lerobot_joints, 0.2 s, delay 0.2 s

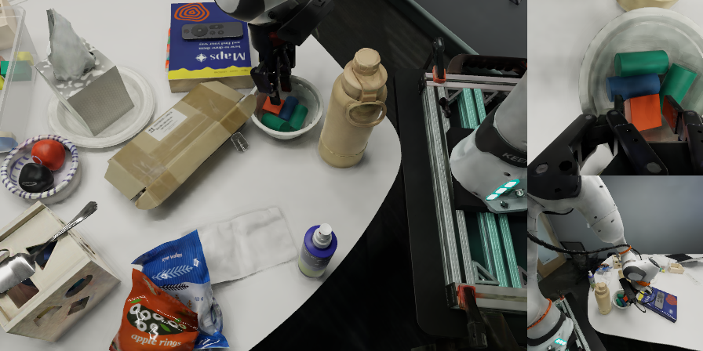R joints 3 23 -25 -133 29 132 -23, 401 -132 63, -21 30 -93, 41 89 19, 45. Camera 385 403 727, 4 -46 -89, -99 -10 0
{"j1.pos": 3.2, "j2.pos": 22.8, "j3.pos": -25.0, "j4.pos": -133.5, "j5.pos": 28.6, "j6.pos": 132.3, "j7.pos": -23.1, "grip.pos": 51}

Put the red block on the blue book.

{"j1.pos": 1.1, "j2.pos": 24.7, "j3.pos": -23.3, "j4.pos": -131.1, "j5.pos": 30.7, "j6.pos": 129.9, "j7.pos": -25.7, "grip.pos": 52}
